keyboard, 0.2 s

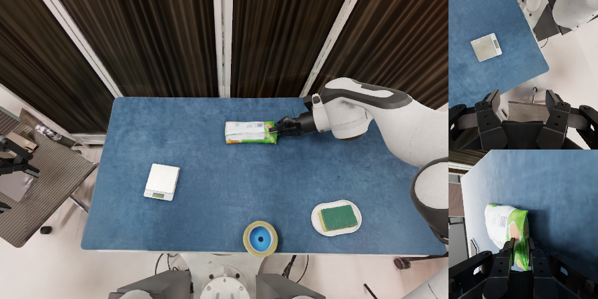R 188 814 412, -81 58 2, 58 81 -2, 16. L -367 414 98, 0 100 0, -49 0 -87, 60. Camera 846, 0 92 38, 100 0 0

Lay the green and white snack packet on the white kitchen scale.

R> a8 r34 s4 x16 L> x1
